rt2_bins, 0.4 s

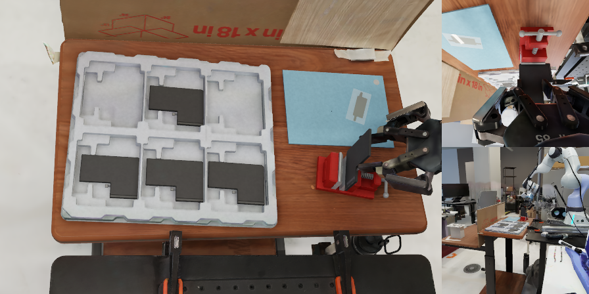R 452 -180 93, 16 73 -67, -98 22 0, 43. Camera 148 200 851, 38 -19 -91, -9 -98 16

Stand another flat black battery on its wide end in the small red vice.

0 128 128 121 128 128 128 246
